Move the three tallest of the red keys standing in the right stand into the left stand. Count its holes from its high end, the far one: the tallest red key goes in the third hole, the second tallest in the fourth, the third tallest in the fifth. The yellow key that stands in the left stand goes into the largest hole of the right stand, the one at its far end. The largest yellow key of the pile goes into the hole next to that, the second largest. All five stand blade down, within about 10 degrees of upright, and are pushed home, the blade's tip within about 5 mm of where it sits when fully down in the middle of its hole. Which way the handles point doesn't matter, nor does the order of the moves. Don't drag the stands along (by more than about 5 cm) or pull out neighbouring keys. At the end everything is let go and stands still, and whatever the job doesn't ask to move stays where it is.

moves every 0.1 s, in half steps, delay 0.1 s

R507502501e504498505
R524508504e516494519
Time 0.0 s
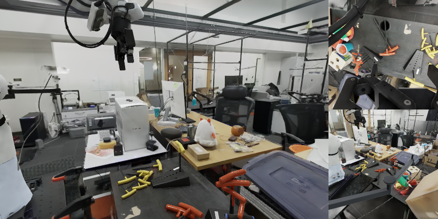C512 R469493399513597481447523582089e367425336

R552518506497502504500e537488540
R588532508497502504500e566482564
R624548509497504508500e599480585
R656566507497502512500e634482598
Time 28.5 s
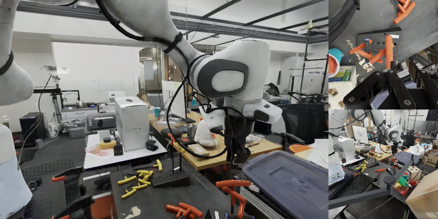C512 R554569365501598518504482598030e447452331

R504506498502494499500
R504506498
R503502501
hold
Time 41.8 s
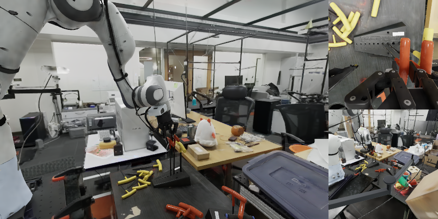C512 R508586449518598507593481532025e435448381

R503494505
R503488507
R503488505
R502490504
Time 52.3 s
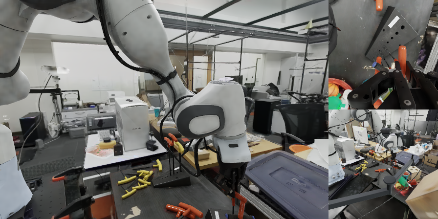C512 R554590359517598511582480554014e451455339

R483408502
R475404503
R455420526502504504490
R434438547504508505490
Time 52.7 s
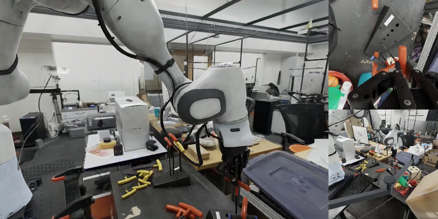C512 R556580359519598510581479555014e448451340

R435462545504506505490
R428480557504508505490
R428488563504510503490
R425492574505512502490
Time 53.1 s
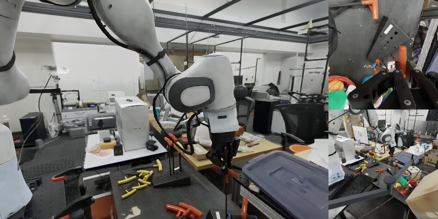C512 R549575366518598510583479552014e443445343

R441490557504510500490
R440488556504510500490
R438488556504512498490
R433490564504514498490
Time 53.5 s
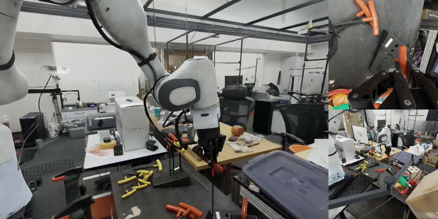C512 R542576376518598511585479548014e440442347

R444488549502512499490
R442488550502512499490
R442486550501512497490
R436488560501512497490
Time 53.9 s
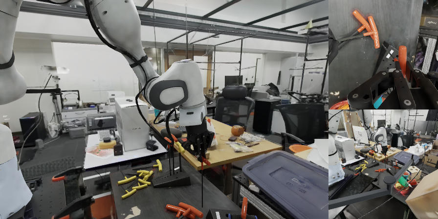C512 R535576386519597512588477543014e437440351

R448488543499510498490
R445488547499510498490
R446488548501510497490
R438490556501512497490
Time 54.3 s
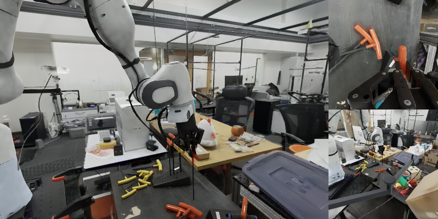C512 R528576395520597511590477538014e434438356

R449490542501510497490
R447490546501510497490
R446488548501510497490
R441488557501512497490
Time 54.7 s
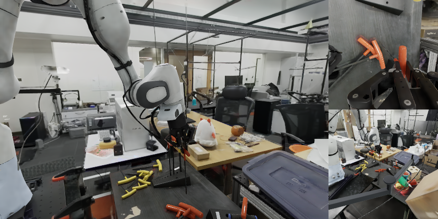C512 R521577405522597511591476533014e431437360

R452488543501510497490
R449488547502510499490
R448488549501510497490
R443490556501512497490
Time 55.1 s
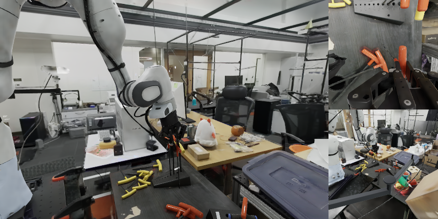C512 R514577414523597511593475529014e428436365

R454490542501510497490
R452490548504510498490
R454490551504510498490
R451492555503512496490
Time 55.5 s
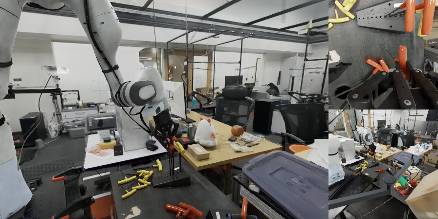C512 R507577423524597510594474524014e425436370

R454496565501510497490
R456502570502508499490
R471508569
R486514562
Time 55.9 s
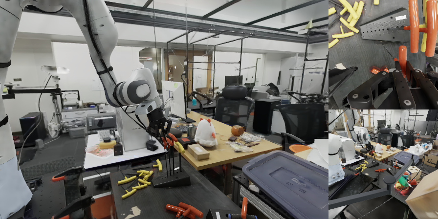C512 R499577434525596511594473519014e422436375

R500518551
R509520542
R513520536
R512518530
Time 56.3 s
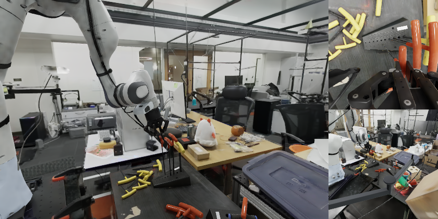C512 R497579442525596512595473518014e422438379

R512516525
R511512517
R512514512
R513514509
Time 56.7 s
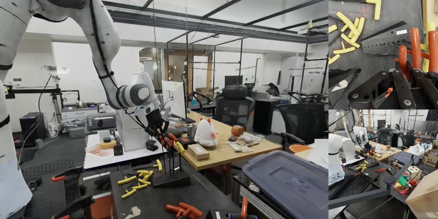C512 R498581445525596512595473518014e423440382

R515516508
R515516508
R512514507
R511510504
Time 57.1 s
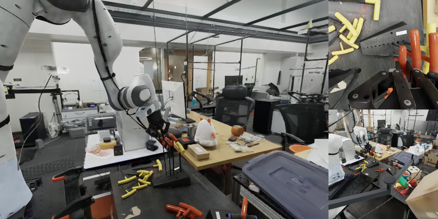C512 R499583446525596511595473518014e424441384

R508506503
R507502501
R505500502
R505500502
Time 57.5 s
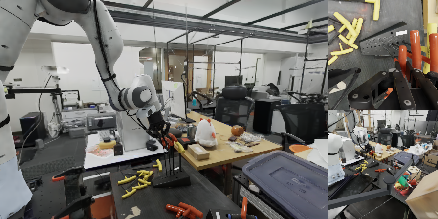C512 R499584446525596511595473518014e424442384

R505500502
hold
hold
hold
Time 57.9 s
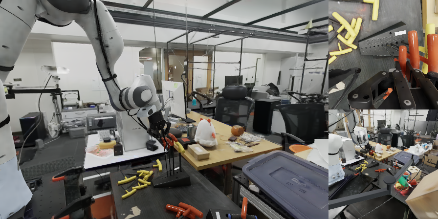C512 R500583447525596511594473518014e425442384

hold
hold
hold
R500502496
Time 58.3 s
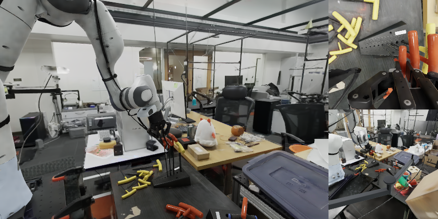C512 R500584447525596510595473519014e425443385

R502506495
R502508495
R500508496
R501508497
R500508500
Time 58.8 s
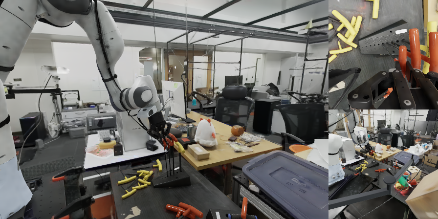C512 R500584446525596509595474518014e425443385

R500508500
R500508500
R500508500
R500508500
R500508500
R500508500
R500508500
R500508500
R501510506496484497490
R502510513494472496490
R502510513494472496490
R498510514491464495490
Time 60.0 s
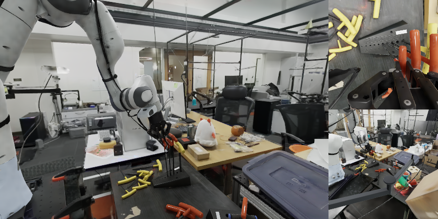C512 R500584446525596510594473523014e425443385

R496512515488456494490
R494512516487450495490
R492512515487446495490
R496506511489460496490
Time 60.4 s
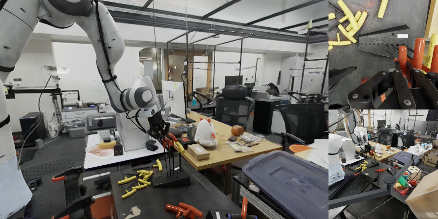C512 R499586449526596509587473541014e425444386

R501498506494474496490
R504490503497484499490
R504488503499488498490
R504486500499490498490
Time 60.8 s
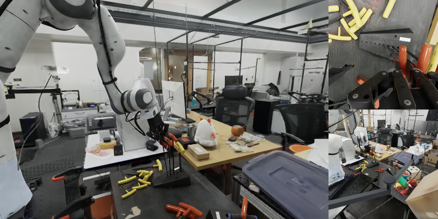C512 R499587450526596509582474550014e426445387

R504488500499490498490
R504488500500492500490
R504488500
R504488498
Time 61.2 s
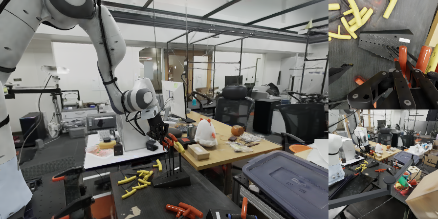C512 R499587450525596510580474554014e427445386

R502488499
R500490500
R497492499
R497496499
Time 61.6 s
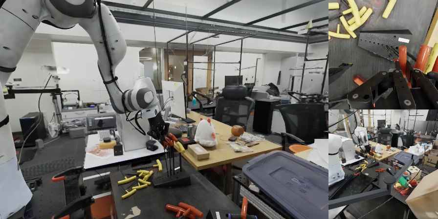C512 R499586450525596510580473554014e427445385

R496498497
R496502497
R495502498
R495502498
R496502497
R496502497
R496502497
R495502498
R496502497
R496502497
R497502499
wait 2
R502502499501506502490
R505504497502512504490
R513508496503522507490
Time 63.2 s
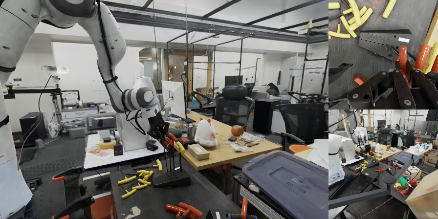C512 R499586450525596510580474554014e427444385

R520512495505532511490
R526516494506536513490
R530520497507538514490
R527526500505530511490
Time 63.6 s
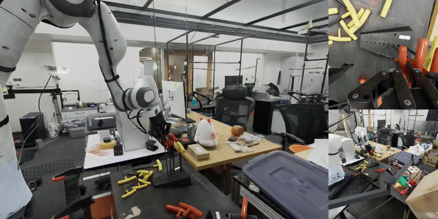C512 R501586448523597509587476544014e428444384

R521534503503522507490
R517536507503514505490
R513536509504510503490
R512536507504508503490
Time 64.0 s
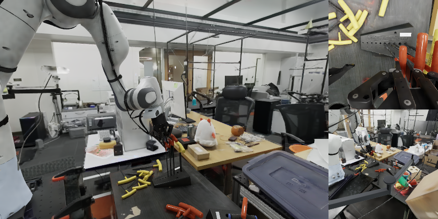C512 R502587447520598508591478536014e429446384

R512536507504508503490
R513530509504508503490
R514526511504508500490
R515522513504506500490
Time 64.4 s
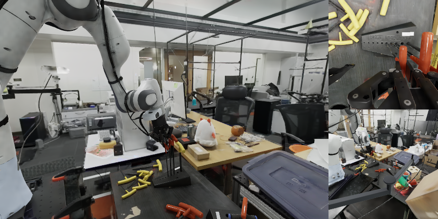C512 R502590446519598507591479535014e430447385

R515518513504506500490
R515518513504506500490
R515518513504506500490
R513516514504504500490
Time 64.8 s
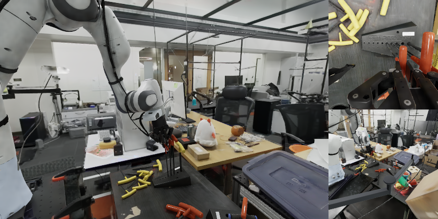C512 R502591447519598507592480534014e431447385

R512510512
R509510509
R505512506
R505512506
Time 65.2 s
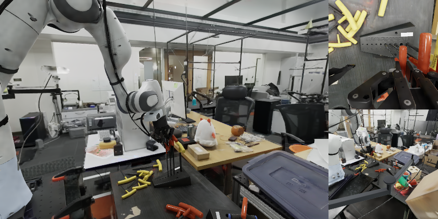C512 R503591447519598508592479533014e431448385

R504512505
R502512504
R502512504
R502512504
R502512504502500499514
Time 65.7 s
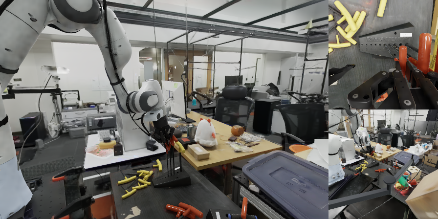C512 R503591448519598508592479533014e432448386

R501512502502500499509
R501512502502500499509
R501508502
hold
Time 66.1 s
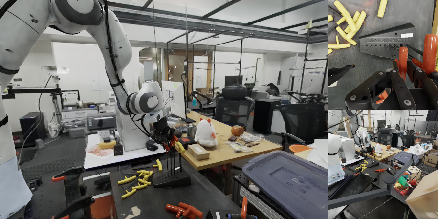C512 R503593448519598509592479533022e432449386

R503492501
R502490499
R499490498
R498492496
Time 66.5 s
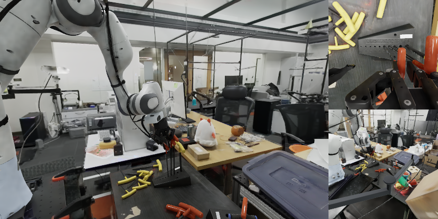C512 R504593449520598509592479533022e433450386

R497494495
R495474494
R492454493
R487422491
R479398484
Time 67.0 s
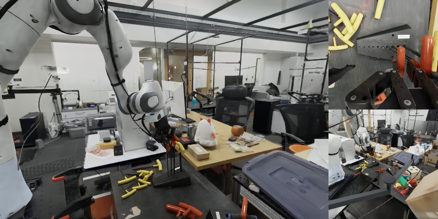C512 R505590449521597510592477532022e432448385

R473378482497500504505
R470368479497500504505
R466384476497498504505
R465406473495496504500
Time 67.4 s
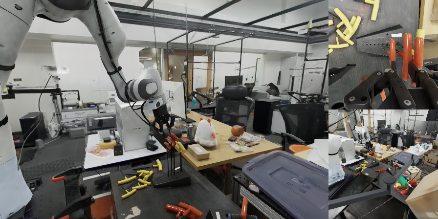C512 R505574450522597510592476530028e426440380

R467444474495494504500
R472474478496494506500
R476496483496494506500
R481504485495494507500
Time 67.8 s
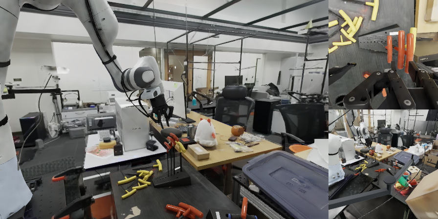C512 R502564448522597511592476530029e420435375

R483506488495494504500
R486504489495494504500
R488502493497496504500
R492498493
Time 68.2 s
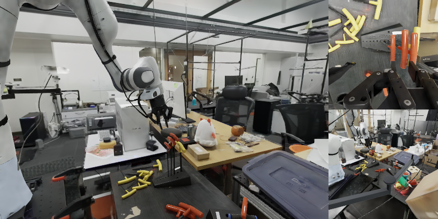C512 R501565447520597510592478531029e420435374

R496496495
R498496496
hold
hold
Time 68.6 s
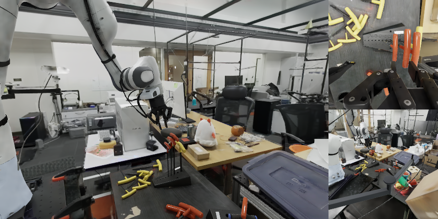C512 R500565446519598509592479532029e420434374

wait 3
R499504507498496501500e504504505
R493516519495486503500e512512512
R486534536487470506500e529524524
R480556556480452510500e547542537
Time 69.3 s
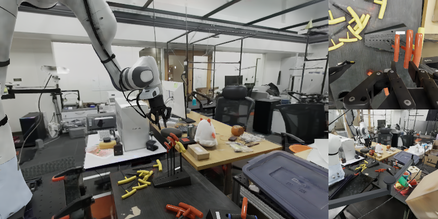C512 R498565447518598508591480536029e420435374

R478576579477436511500e569564551
R477594595474422515500e589584559
R474606608476414518500e603604561
R476608616479408521500e611622560
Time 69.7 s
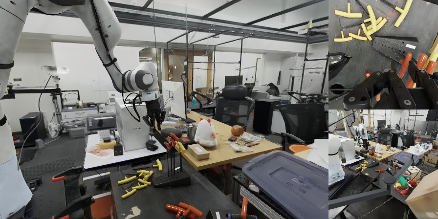C512 R490573455509600501575492565029e425440378

R480602619484406526500e615636553
R488592617489406528500e614646543
R499580609496412529500e609654532
R515566599503420530500e602656522
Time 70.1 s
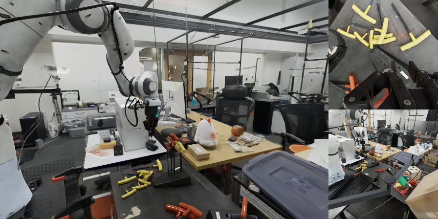C512 R482583470498600493535507593029e438454384

R529556584508430530500e592656511
R541548567510440526500e580650506
R549544550512452525500e567640501
R551542536512464521500e552626502
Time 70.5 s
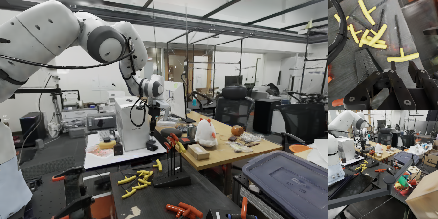C512 R483586480486599492497507600029e450469384

R547540524511474517500e539608503
R536540518507484510500e526586508
R523538516503492505500e512564512
R513536514
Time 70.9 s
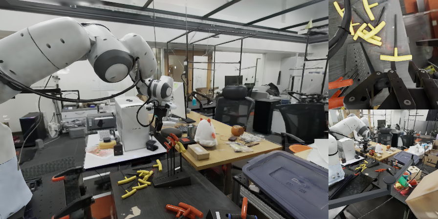C512 R488587483478597496482500598029e456480382

R508532512
R508530507
R509530505
R507528505
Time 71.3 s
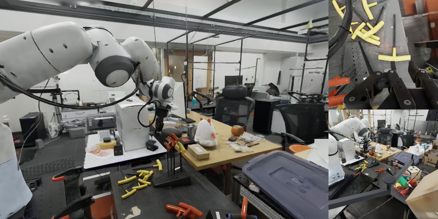C512 R489588483477597496481499598029e456483382

R504522505
R504514505
R503504501
R504498498
